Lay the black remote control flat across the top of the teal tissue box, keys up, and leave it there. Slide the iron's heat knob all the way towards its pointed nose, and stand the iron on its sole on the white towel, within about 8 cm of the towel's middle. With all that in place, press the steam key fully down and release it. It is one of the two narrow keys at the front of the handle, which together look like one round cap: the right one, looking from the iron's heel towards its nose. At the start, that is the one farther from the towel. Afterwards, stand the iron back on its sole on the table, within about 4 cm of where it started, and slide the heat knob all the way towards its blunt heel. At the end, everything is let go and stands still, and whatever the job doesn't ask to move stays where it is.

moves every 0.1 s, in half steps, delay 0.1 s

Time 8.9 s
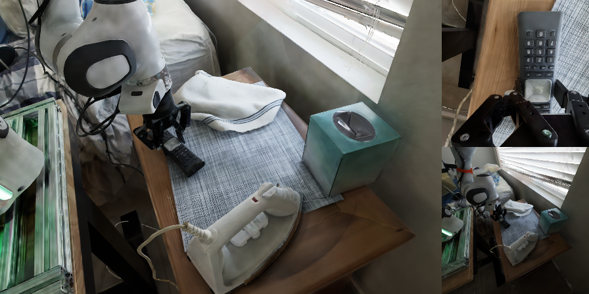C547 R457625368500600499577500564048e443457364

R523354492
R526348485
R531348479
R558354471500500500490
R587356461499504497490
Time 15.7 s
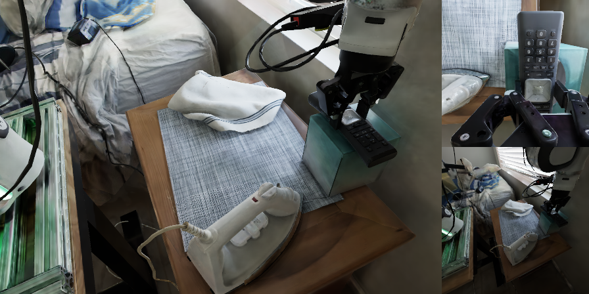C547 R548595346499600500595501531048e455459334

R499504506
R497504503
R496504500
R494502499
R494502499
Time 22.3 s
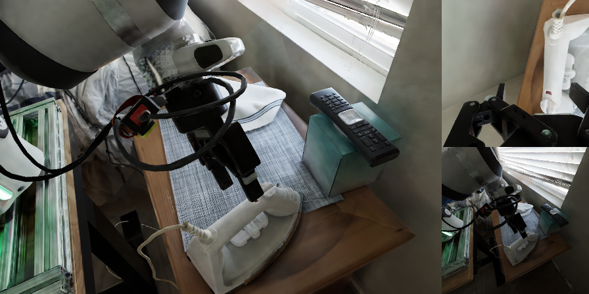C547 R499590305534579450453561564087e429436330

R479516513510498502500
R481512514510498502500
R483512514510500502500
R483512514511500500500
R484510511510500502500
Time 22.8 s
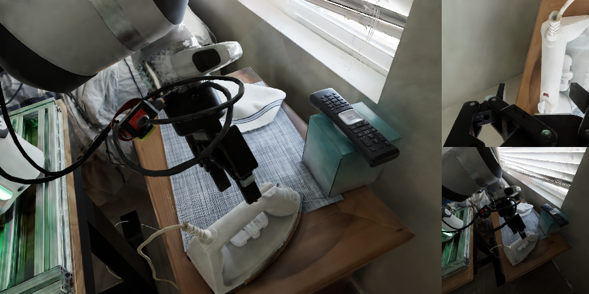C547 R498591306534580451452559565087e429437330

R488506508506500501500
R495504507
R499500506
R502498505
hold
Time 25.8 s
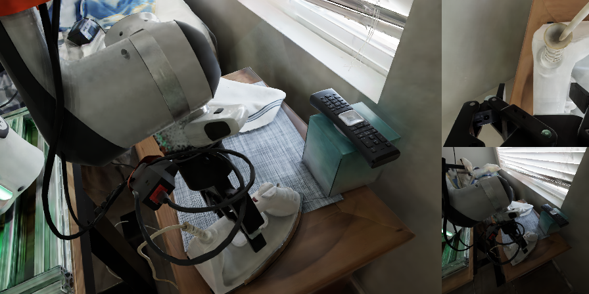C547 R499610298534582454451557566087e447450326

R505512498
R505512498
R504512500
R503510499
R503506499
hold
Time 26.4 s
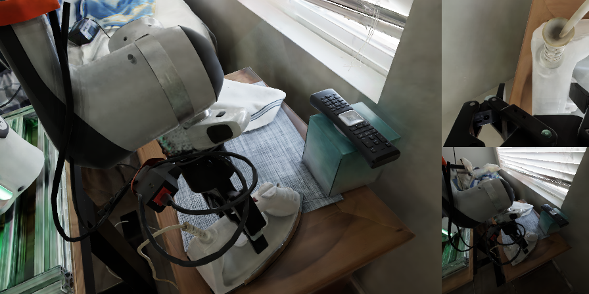C547 R500612298534582454451557565087e448451326

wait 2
R497496501
R497496501
R497496501
R497496501
R497496501
R497496501
R497496501
R504498506
R511498509
R514498513
R519498512
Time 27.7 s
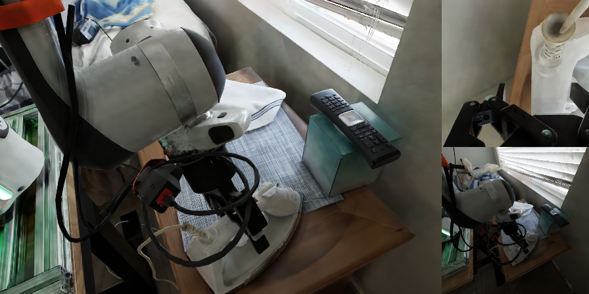C547 R500612299535582454450557565087e449451326

R520500513
R522502514
R522502514
R519502512
R514504508
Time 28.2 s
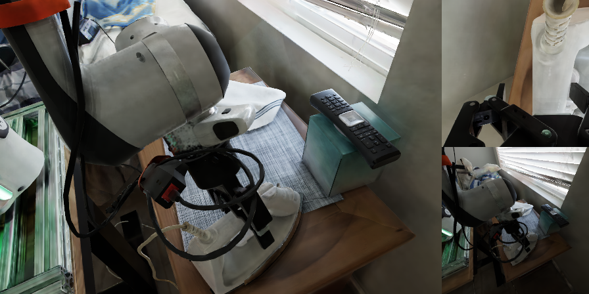C547 R502612300535582455451558566087e449451326

R510504507
R510506507
R510506507
R508506506
R505506504
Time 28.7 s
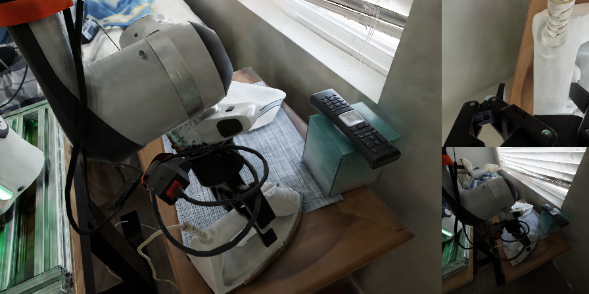C547 R503611301535582454451558565087e449451327

R504506502
R504504502
R504502502
hold
hold
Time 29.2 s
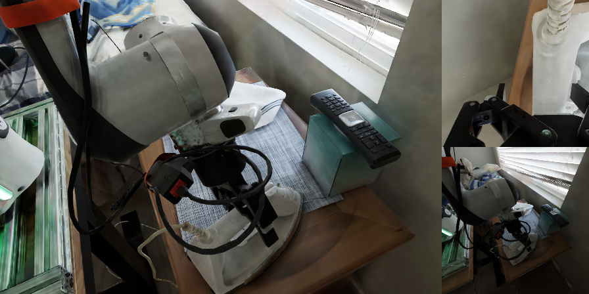C547 R503612300534582453450558565087e450452328

hold
hold
hold
hold
hold
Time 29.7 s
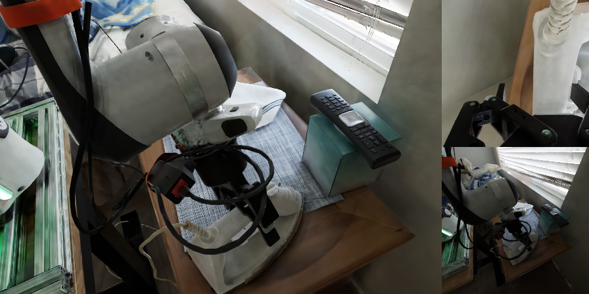C547 R504612301534582454450557565087e450452328

hold
R488488503504500502500
R479476508506500502500
R477472512513500510471
R477466514518498514471
R481466514526498520473
R485470509532498522482
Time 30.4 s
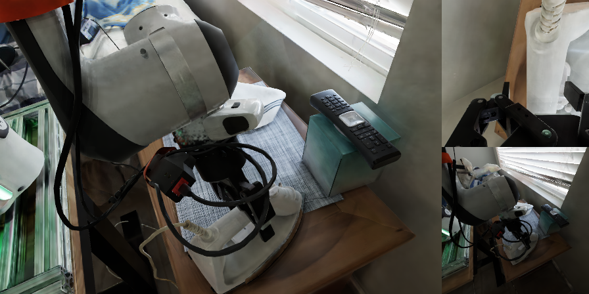C547 R502611305529588462447547570067e448451327

R488478503533500525491
R485486500528500525500
R485492495522498520500
R476500500520498520500
R467504501518498519500
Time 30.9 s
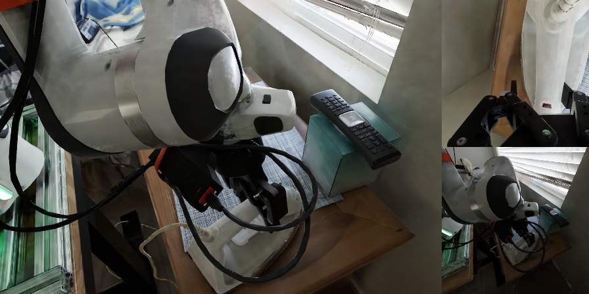C547 R506607307517596480443527578057e446449322

R462502503525498524500
R459496504529498528500
R457492503534498532500
R456488501526496526500
R457488499514496517500
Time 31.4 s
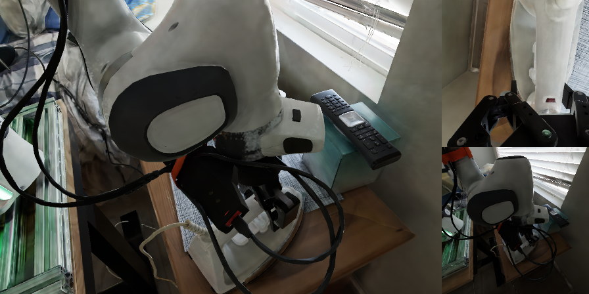C547 R506608309505600498441505581057e443450309

R461494500505496513500
R462498503500496511500
R463500504500498511500
R464500502500498509500
R470498500499498506500
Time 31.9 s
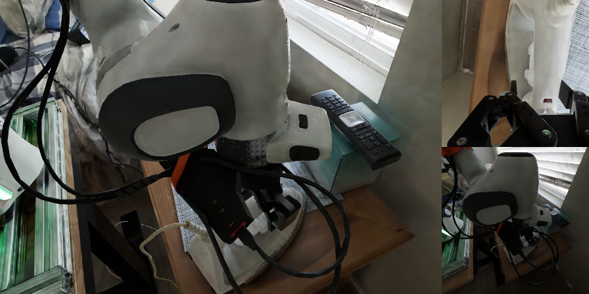C547 R504608309502600500440501580058e440449303

R477496497
R485494494
R493492495
R499492497
R502496501
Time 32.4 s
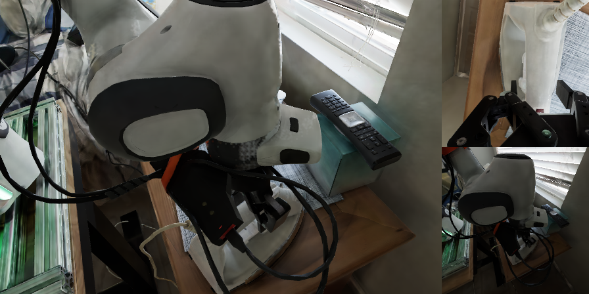C547 R501608309500600500439500580058e439448303

hold
hold
hold
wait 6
R502502501500502500460
R502502501500502500460
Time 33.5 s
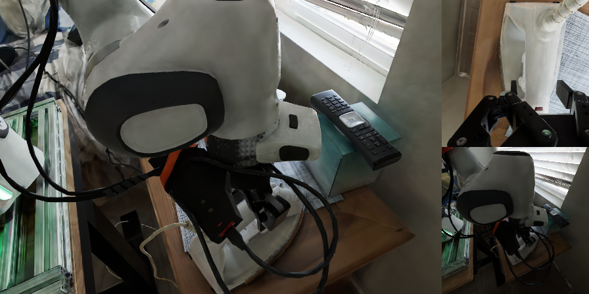C547 R501607309500600500439500579055e438448303

R503502499500502500460
R503502499500502500460
R503502499500502500462
R500504500500502500465
R500504500500502500465
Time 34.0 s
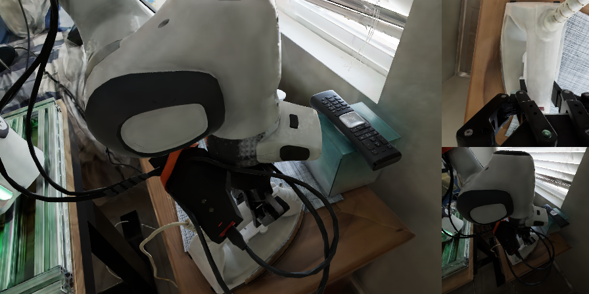C547 R501607309500600500439500579035e438448303

R502504501500500500465
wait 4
R500464500
R500424500
R494398515500508500490
R488374523498512499490
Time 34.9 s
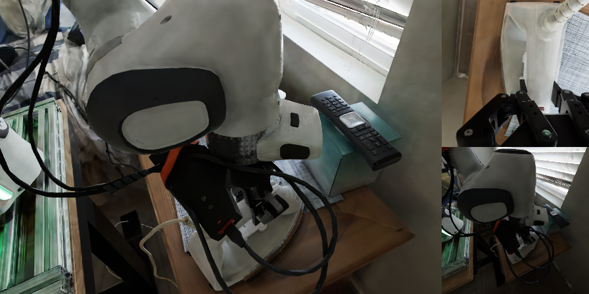C547 R501605311499600502442498581035e436446304

R473378532494526498490
R458392541492536499490
R445412550492544499490
R442424558492550499490
R448434565492552499490
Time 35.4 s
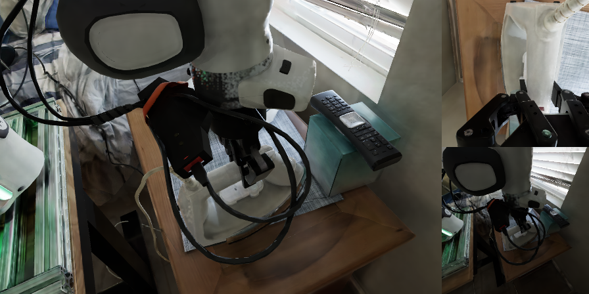C547 R497592322498600504462496592035e427438313

R457438569491552496490
R471444551491540496490
R480448552491534496490
R484450556492532494490
R487454560492530494490
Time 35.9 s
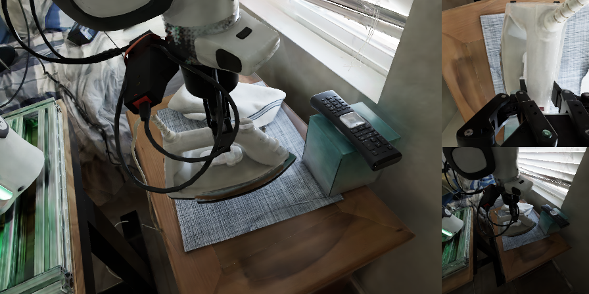C547 R490588336498600503488496599035e421433323

R491456570492524494490
R493458576492518494490
R496460579493514495490
R501464559493510495490
R504466561493508495490
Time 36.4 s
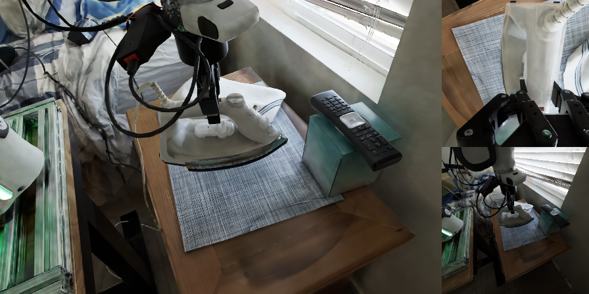C547 R487586353498600503499497600035e419432329

R509466565493508495490
R515466576493508495490
R519468563493504495490
R523470569496504494490
R524474576498504495490
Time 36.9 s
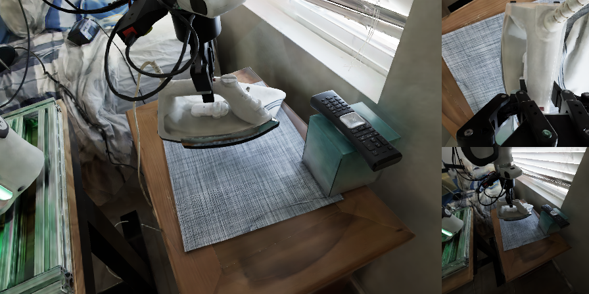C547 R485585366498600501505499600035e419432332

R524478587498506495490
R525478574
R524480580499504497490
R525480583499506497490
R527480593499506497490
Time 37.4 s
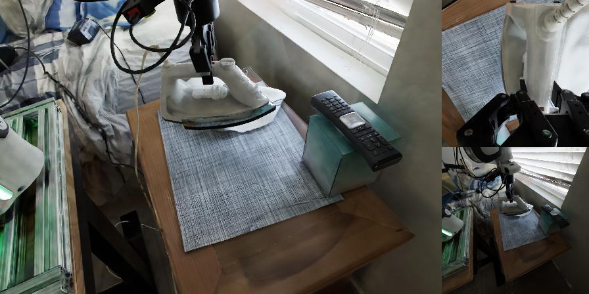C547 R485584380498600500509500600035e423434334

R527480577
R529480580500504496490
R527482584500506496490
R527482593500508496490
R527482577499506497490
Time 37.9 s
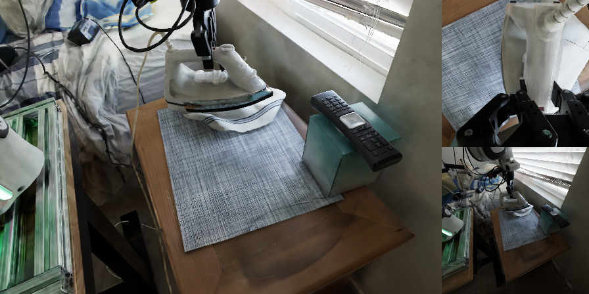C547 R485585395499600500513500599035e429437337

R526500570
R527514559499502497490
R528524551
R526516542501502498490
R526514531e524520519
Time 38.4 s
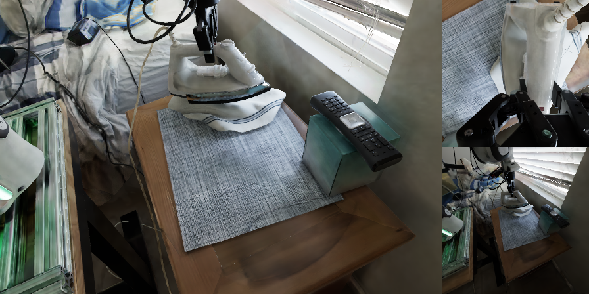C547 R485590404498600499515501599035e436441340

R528510521e514514517
R529506515502500494490
R526502516503500493490
R524500515503498493490
R522498514503498493490
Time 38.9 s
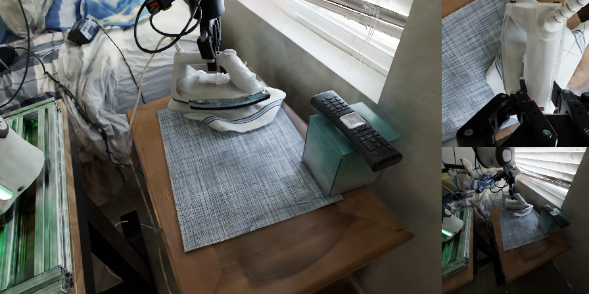C547 R485596405497600498516502599035e441445343

R522496514503498493490
R523496517505498493490
R523492517505498493490
R523486517505498493490
R522480514505498493490
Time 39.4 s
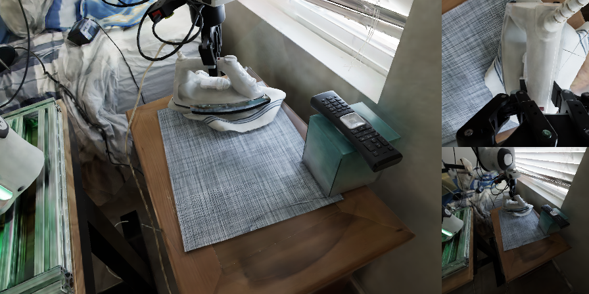C547 R485599405497600498516502599035e443447344

R522476514503498493490
R522474514503498493490
R519476511502498494490
R511480505
R504484500
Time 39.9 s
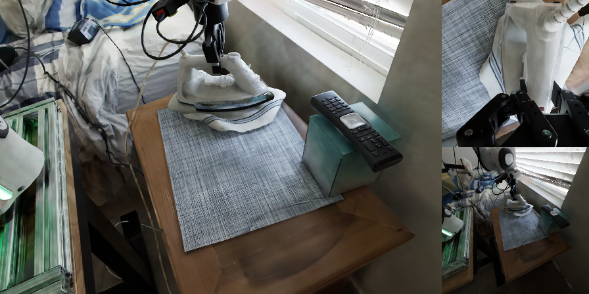C547 R488598407499600500516500599035e443447344

R497488497
R495492496
R492496494
R492500494
R492500492
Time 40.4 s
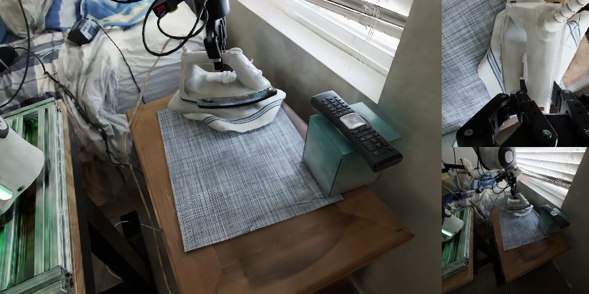C547 R489596408500600500516500599035e442447344

R494500493
R497500497
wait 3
R501512498
R501520498
R500528500
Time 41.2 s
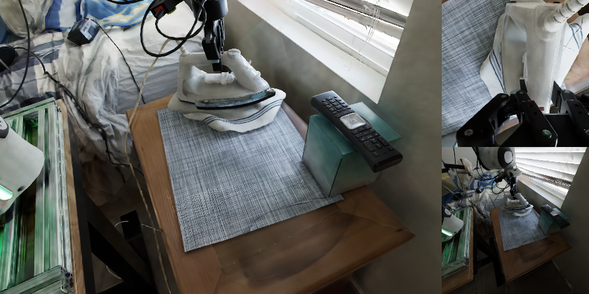C547 R488597407500600500515500599035e442446344

R502528501
R502532505
R503534508
R504538511
R505540513
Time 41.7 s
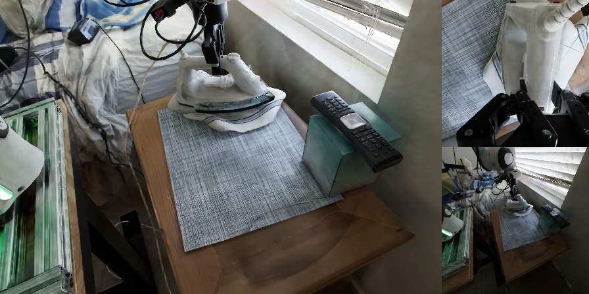C547 R487599405499600499516501599035e442447344

R506540516
R508536517
R510530517
R510524517
R513522516
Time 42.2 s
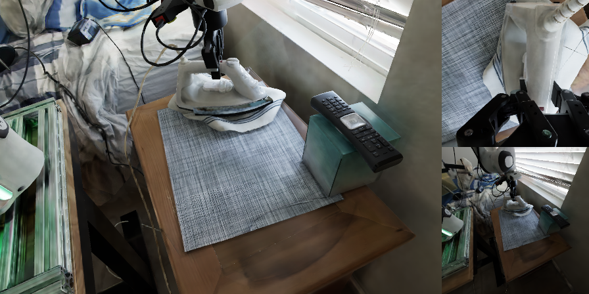C547 R487601405498600499515501599035e444448345

R513522516
R509520515
R504516511
R501510507
R500508504
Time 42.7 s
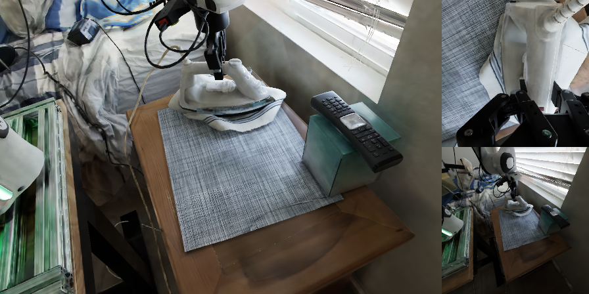C547 R488603407500600499515501599035e445450346

R498508504
R498508504
R497508501
R497508501
R497506501
R497506501
R497506503
R497506503
R497504503
R497504503
R497504503
R497504501
R497502501
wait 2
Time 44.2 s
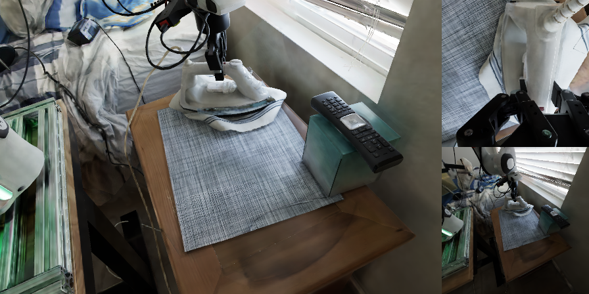C547 R489604407500600500515500599035e446451346

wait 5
R497502501500500500523
R497502501500500500523
R497502501500500500523
R498500495497500501517
R498496488496500500508
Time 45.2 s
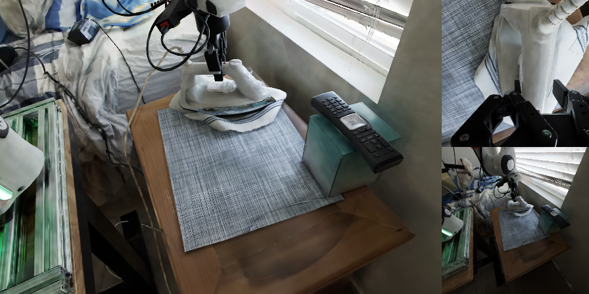C547 R488605409499600502515498599053e447451346

R502490486
R502490486
R500490485
R500490485
R501490487
R500490491
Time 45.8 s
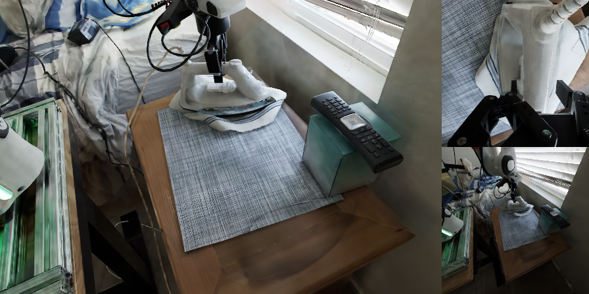C547 R488605408499600500515500599057e447452346

R498492495
R500472496
R501452498
R504432500
R508420501
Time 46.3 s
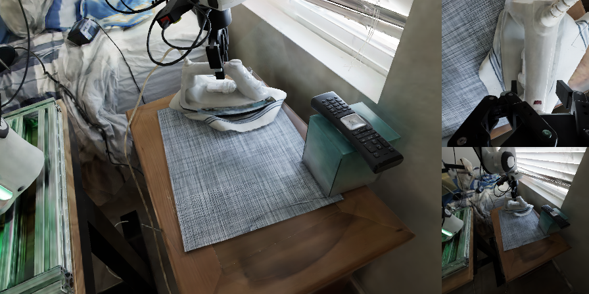C547 R490600407501600499516501599057e444449346

R521434507
R530456511
R527478514505498504500
R528496521506498507500
R528506525506498507500
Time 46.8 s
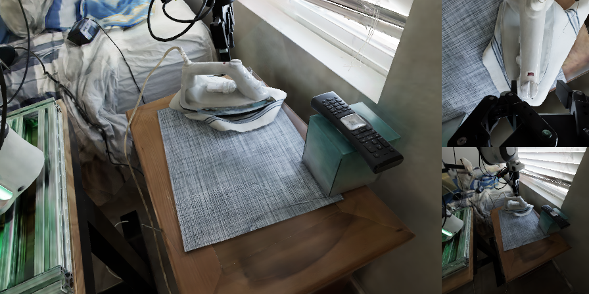C547 R496590407503600497516502599057e440445344

R529510528506498507500
R527514529508498508500
R521518527507498509500
R513524525507498509500
R510530522507498509500
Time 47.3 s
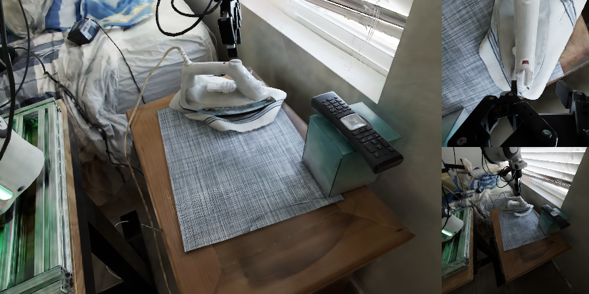C547 R499589409503600497517502599057e441446344

R506534520505496509500
R506536520506496507500
R507534518506496507500
R507528518505496504500
R507522518505496504500
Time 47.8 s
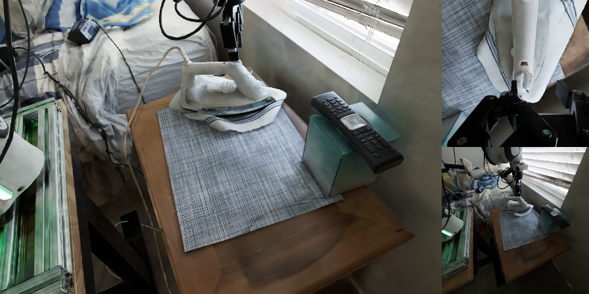C547 R500592409501600498518502598057e444448344

R507520518505496504500
R507518518506496502500
R507518518506496502500
R506516516506496502500
R504512515506498502500
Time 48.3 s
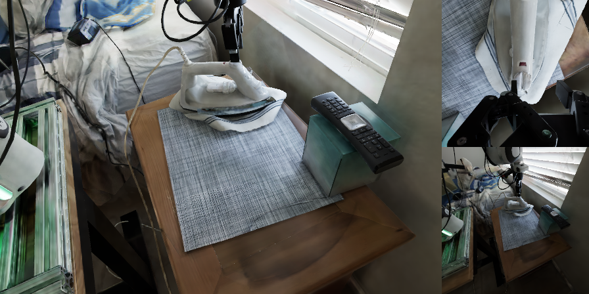C547 R500593410501600498516502599057e445449344

R502508510
R502502505
hold
R497496501
R496494498
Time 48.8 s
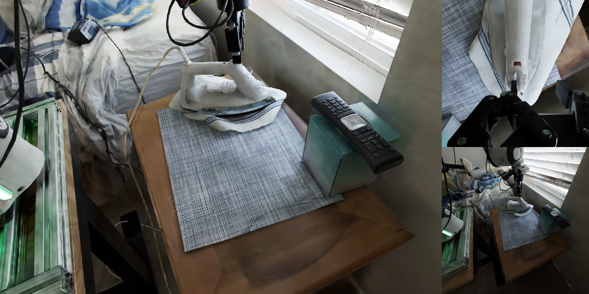C547 R501595412500600500515500599057e447451345

R496496498
R496496498
R497496497
R497496497
R497496497
R497496497
R497502497
R496508498
R496508498
R494514498
R495518496
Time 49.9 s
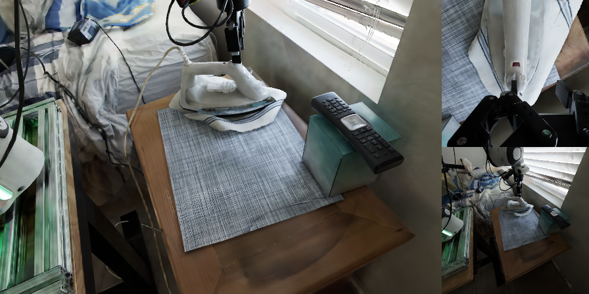C547 R501595412500600500516500599057e447451345

R497518497
R497522497
R495528496
R495528496
R495526496
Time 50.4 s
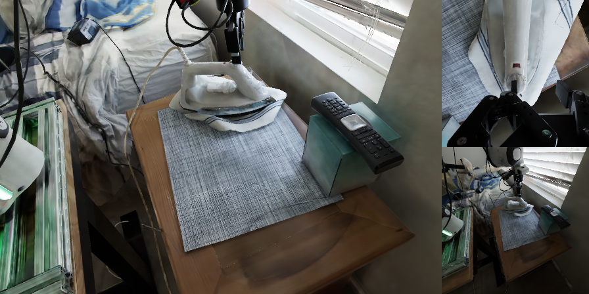C547 R501596412500600500516500599057e447451345

R495524496
R495524496
R497522497
R496518498
R498510499
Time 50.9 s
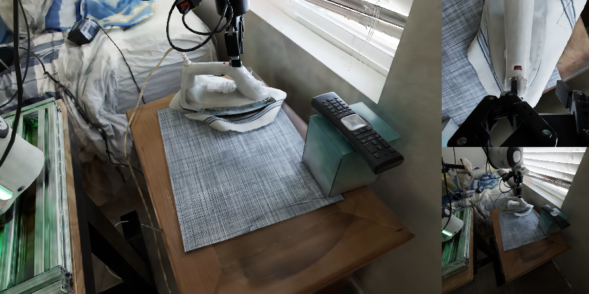C547 R500598412500600501515499599057e447452345

R498508499
R498508499
R497508501
R497508501
R497508501
R497508501
R497508501
R497508501
R497506501
R497506501
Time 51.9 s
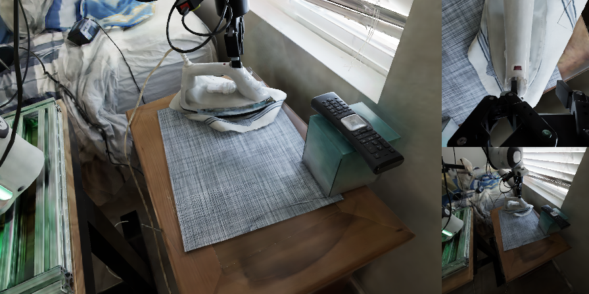C547 R500598411501600500515500599057e447452345

R497506501
R497488501
R497470501
R485460494
R472450488
R449452476
R431456463
R441462466
R452484470
